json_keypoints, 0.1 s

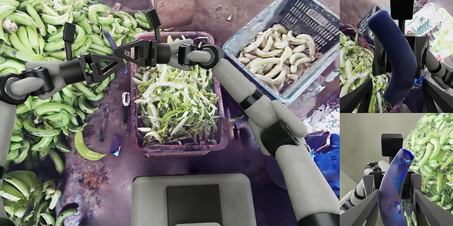R 500 230 562, -13 95 27, 58 30 -76, 42. L 478 235 550, 38 -91 -19, -54 -38 75, 62. Camera 177 114 1032, 31 -3 -95, -2 -100 3
{"right": {"points": [515.8, 115.4, 529.5, 481.7, 220.4, 585.7, 517.7, 239.0, 538.7]}, "left": {"points": [432.9, 343.9, 572.1, 455.5, 219.3, 580.5, 500.3, 250.5, 518.9]}}

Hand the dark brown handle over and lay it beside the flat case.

{"right": {"points": [515.7, 115.4, 529.5, 493.7, 226.7, 569.7, 505.3, 232.7, 554.6]}, "left": {"points": [433.5, 343.7, 571.4, 459.0, 221.5, 574.8, 496.6, 247.4, 523.1]}}
